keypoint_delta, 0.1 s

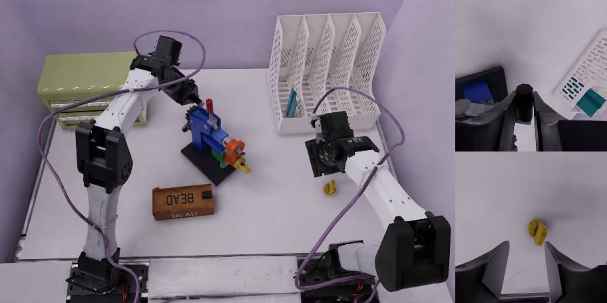R 299 841 443, 8 89 45, 96 -18 19, 44. L -90 798 664, 22 85 48, 62 -50 61, 19. Camera 952, 2 86 51, 100 -2 0

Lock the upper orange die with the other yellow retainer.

R538494516482512452495533421 L502501499488509488511490511
